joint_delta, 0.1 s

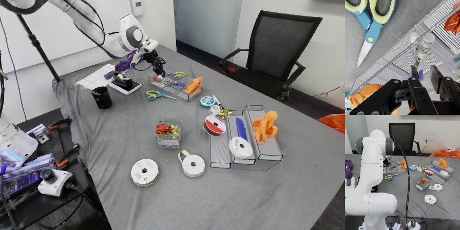R joints 4 44 3 -95 -43 152 77, 747 55 91, 34 -25 -91, 60 80 1, 24. Camera 301 -730 599, 38 63 -68, 81 -58 -8

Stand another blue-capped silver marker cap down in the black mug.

R504541492541499499504501
